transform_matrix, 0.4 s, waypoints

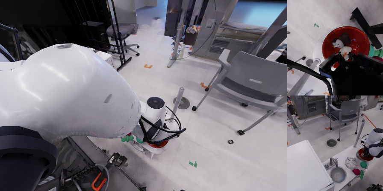R 595 -139 58, 1 -5 -100, -77 63 -4, 29. Camera 393 -235 719, 48 41 -77, 61 -79 -5
matrix: -0.633 -0.774 0.012 0.595 -0.774 0.631 -0.054 -0.139 0.034 -0.043 -0.998 0.058; gripper: 0.029

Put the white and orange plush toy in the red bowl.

matrix: -0.636 -0.772 0.017 0.595 -0.771 0.634 -0.054 -0.139 0.031 -0.048 -0.998 0.058; gripper: 0.054
